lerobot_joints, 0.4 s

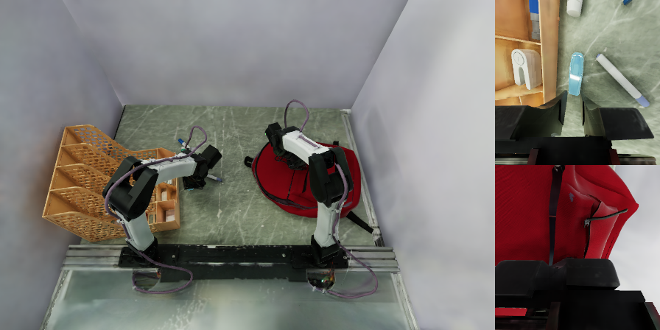R joints 22 113 82 -60 43 20, 341 -283 85, 23 -65 -72, -5 -75 66, 0. L joints -36 103 60 -42 -32 -48, 280 189 24, 35 38 -86, 32 -91 -27, 27. Camera -185 -18 960, 52 -2 -85, 0 -100 3
{"right_j1.pos": 21.9, "right_j2.pos": 113.5, "right_j3.pos": 81.6, "right_j4.pos": -59.9, "right_j5.pos": 43.5, "right_j6.pos": 20.4, "right_grip.pos": 0, "left_j1.pos": -35.6, "left_j2.pos": 103.2, "left_j3.pos": 60.2, "left_j4.pos": -42.3, "left_j5.pos": -31.5, "left_j6.pos": -48.4, "left_grip.pos": 31}

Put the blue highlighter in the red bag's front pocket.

{"right_j1.pos": 17.7, "right_j2.pos": 113.5, "right_j3.pos": 92.5, "right_j4.pos": -66.0, "right_j5.pos": 42.6, "right_j6.pos": 16.2, "right_grip.pos": 0, "left_j1.pos": -35.6, "left_j2.pos": 102.9, "left_j3.pos": 59.2, "left_j4.pos": -40.8, "left_j5.pos": -31.8, "left_j6.pos": -47.9, "left_grip.pos": 0}
